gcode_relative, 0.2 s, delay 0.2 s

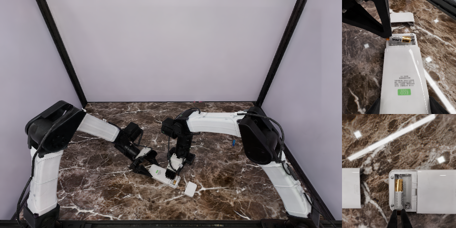R 209 -23 37, -34 15 -93, 44 90 -2, 4. L 231 83 19, -36 -75 -55, -90 44 0, 54. Camera -173 2 678, 76 1 -65, 0 -100 0

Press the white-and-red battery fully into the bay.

T1 G91 G1 X-0.6 Y-0.2 Z-0.3 A-0.1 B0.2 C0.2 S4.0
T2 G91 G1 X0.0 Y0.0 Z0.0 A0.0 B0.0 C0.0 S42.0
